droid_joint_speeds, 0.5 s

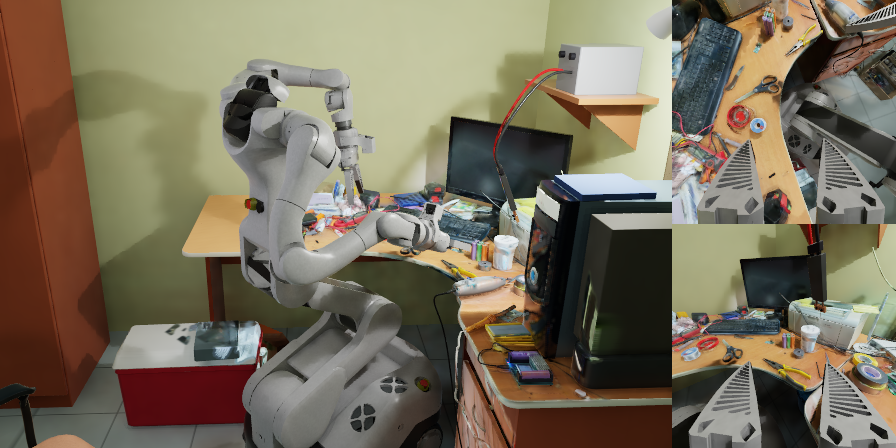R joints -122 -11 20 -144 10 -42 26, 219 -249 148, 87 27 -42, 30 -95 0, 119. L joints -25 56 104 -117 -120 76 20, 176 143 211, 10 -14 -98, -82 -58 0, 119. Base. Camera -1131 -1403 848, 58 74 -34, 79 -62 0

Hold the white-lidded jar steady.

[0.00, 0.00, 0.00, 0.00, 0.00, 0.00, 0.00, 0.01, 0.00, 0.00, 0.00, 0.00, 0.00, 0.00, 0.00, 0.01, 0.049, -0.004, 0.000]
